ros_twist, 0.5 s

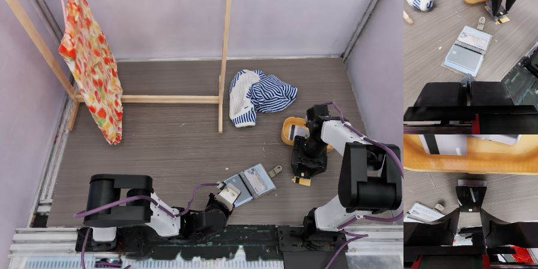R 218 -314 28, 6 -3 -100, -24 -97 1, 53. L 112 -67 19, 66 -62 -42, -67 -74 5, 0. Camera -172 0 960, 50 2 -87, 0 -100 -3

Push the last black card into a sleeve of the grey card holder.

right_twist: {linear: {x: -0.005, y: 0.034, z: 0.099}, angular: {x: -0.03, y: 0.04, z: 0.29}}
right_gripper: {position: 0.050}
left_twist: {linear: {x: 0.000, y: 0.000, z: 0.000}, angular: {x: 0.00, y: 0.00, z: 0.00}}
left_gripper: {position: 0.000}
